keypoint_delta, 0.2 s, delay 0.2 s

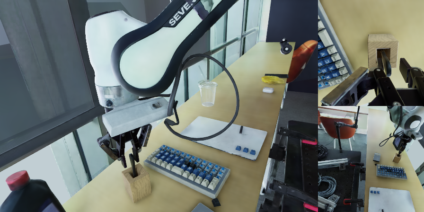R -105 327 402, -2 100 1, -84 -1 -54, 32. Camera 450, -4 41 91, 100 9 0

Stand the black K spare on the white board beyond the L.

R567475471511500495498501500
